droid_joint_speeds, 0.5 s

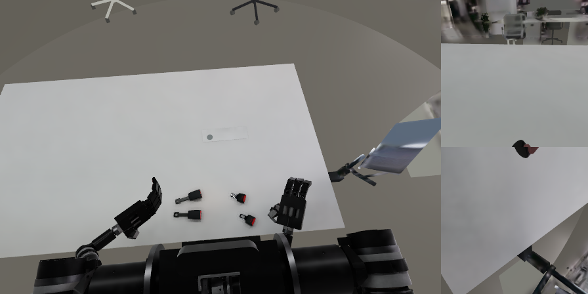R joints 90 -76 -151 -102 -96 82 71, 300 -354 203, 83 32 -45, 39 -92 8, 97, tips -34 86 165, 19 191 212, 15 217 187, 15 236 157. L joints 87 31 127 120 93 9 109, 343 414 196, 19 -19 -96, -92 29 -24, 117, tips -34 -91 163, 54 -218 212, 49 -245 187, 46 -261 153. Camera 50 -15 1438, 42 -2 -91, -8 -100 -2

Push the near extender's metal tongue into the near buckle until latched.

[-0.16, -0.13, -0.23, 0.42, -0.25, -0.53, 0.24, 0.27, 0.004, 0.003, -0.002, -0.037, -0.026, -0.022, -0.036, -0.026, -0.020, -0.036, -0.028, -0.019, -0.79, 0.43, -0.21, -0.13, -0.16, 1.79, -1.50, 0.04, 0.000, -0.001, -0.002, 0.000, 0.000, 0.000, 0.000, 0.000, 0.000, 0.000, 0.000, 0.000]
